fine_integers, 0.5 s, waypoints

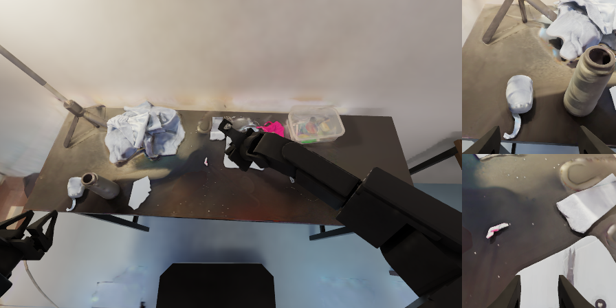R 515 -83 84, 38 54 -75, 85 -53 4, 26. L 309 358 148, 87 1 -50, 1 -100 0, 55. Camera 229 -97 659, 43 2 -90, 1 -100 -2
51473,-8287,8445,-23333,-13198,-9176,2608,30915,35790,14830,-27126,-79,-15678,5467

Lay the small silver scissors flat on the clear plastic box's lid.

53333,-10828,2915,-23620,-11119,-9441,2637,30842,35708,14945,-27136,-77,-15685,5572
